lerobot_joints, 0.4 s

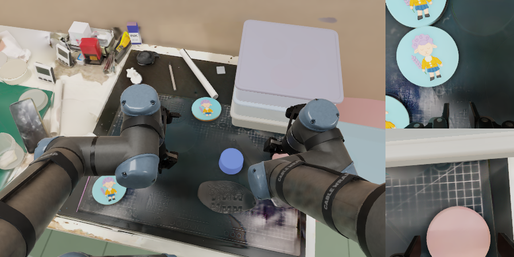R joints -61 -105 -131 -25 85 28, 487 -157 21, 17 0 -98, 1 -100 0, 87. L joints -74 -77 -143 -50 90 8, 329 204 79, -1 0 -100, 13 -99 0, 27. Camera -6 10 875, 52 13 -85, 25 -97 0
{"right_j1.pos": -61.3, "right_j2.pos": -105.4, "right_j3.pos": -130.8, "right_j4.pos": -25.0, "right_j5.pos": 85.4, "right_j6.pos": 28.0, "right_grip.pos": 100, "left_j1.pos": -74.4, "left_j2.pos": -77.0, "left_j3.pos": -142.8, "left_j4.pos": -50.4, "left_j5.pos": 90.2, "left_j6.pos": 7.7, "left_grip.pos": 30}

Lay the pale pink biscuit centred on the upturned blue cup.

{"right_j1.pos": -61.4, "right_j2.pos": -107.2, "right_j3.pos": -131.0, "right_j4.pos": -23.1, "right_j5.pos": 85.4, "right_j6.pos": 27.8, "right_grip.pos": 63, "left_j1.pos": -74.4, "left_j2.pos": -77.0, "left_j3.pos": -142.8, "left_j4.pos": -50.4, "left_j5.pos": 90.2, "left_j6.pos": 7.7, "left_grip.pos": 31}
